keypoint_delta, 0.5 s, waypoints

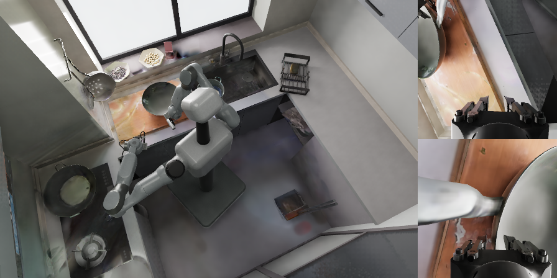R -295 1706 974, -20 85 48, -56 -50 66, 33. L -496 1564 652, -18 85 49, -7 49 -87, 29. Camera 1776, 0 92 39, 100 0 0

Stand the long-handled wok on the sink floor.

R500505501483483522520517478 L500500500500502496500498504
